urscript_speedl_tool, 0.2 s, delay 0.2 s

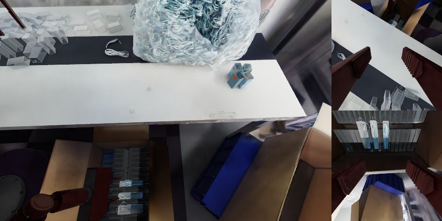R -211 652 -68, 26 97 1, -3 0 100, 67. L -471 258 395, 28 86 -42, -83 0 -56, 53. Camera 1169, 0 91 42, 100 0 0

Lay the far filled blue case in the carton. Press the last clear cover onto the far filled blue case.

halt
